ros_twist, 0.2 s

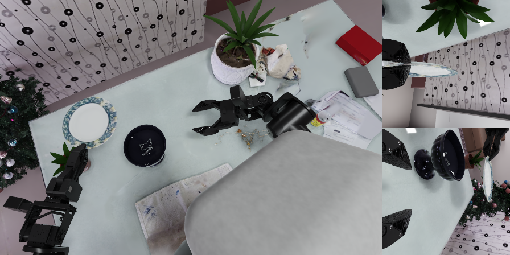R 401 -36 122, 29 84 -45, 93 -36 -6, 70. L 408 334 194, 87 -40 -30, 27 -12 95, 3. Camera 152 62 858, 29 -10 -95, -34 -94 0

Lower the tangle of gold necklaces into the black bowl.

right_twist: {linear: {x: -0.104, y: -0.348, z: -0.150}, angular: {x: -0.35, y: 0.07, z: -0.50}}
right_gripper: {position: 0.070}
left_twist: {linear: {x: 0.000, y: 0.000, z: 0.000}, angular: {x: 0.00, y: 0.00, z: 0.00}}
left_gripper: {position: 0.000}
